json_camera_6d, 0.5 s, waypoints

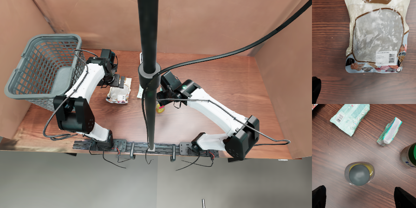R 43 -40 779, -24 1 97, 88 -42 22, 71. L -250 -110 841, -12 20 97, 99 10 10, 99. Camera 880, 2 -45 -89
{"right": {"position": [0.043, -0.040, 0.779], "rotation": [-0.406, -0.910, -0.089, 0.883, -0.415, 0.219], "gripper": 0.071}, "left": {"position": [-0.250, -0.110, 0.841], "rotation": [0.074, -0.975, 0.209, 0.990, 0.097, 0.102], "gripper": 0.099}}

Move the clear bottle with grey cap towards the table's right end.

{"right": {"position": [0.032, -0.036, 0.811], "rotation": [-0.406, -0.909, -0.090, 0.881, -0.416, 0.227], "gripper": 0.070}, "left": {"position": [-0.250, -0.110, 0.841], "rotation": [0.074, -0.975, 0.208, 0.990, 0.097, 0.102], "gripper": 0.099}}
